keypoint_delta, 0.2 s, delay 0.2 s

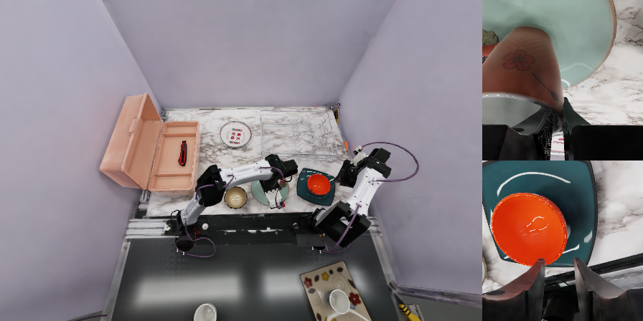R 444 804 345, -2 91 42, 91 20 -37, 28. L 108 855 358, -2 100 2, -95 -1 -32, 9. Camera 950, 0 87 49, 100 0 0

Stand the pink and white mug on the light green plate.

R500500500496499502504500499 L500507501486499488514500498
